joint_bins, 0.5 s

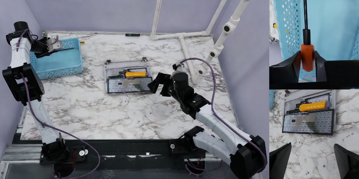R joints 26 49 31 -10 4 33, 265 -162 160, 82 33 -47, 10 -89 -45, 88. L joints 16 129 119 -55 31 94, 532 398 126, 47 -40 -79, -88 -19 -43, 27. Camera -190 24 964, 48 -8 -87, -9 -100 4

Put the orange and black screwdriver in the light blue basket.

128 128 128 128 128 128 255 128 163 150 118 125 129 34
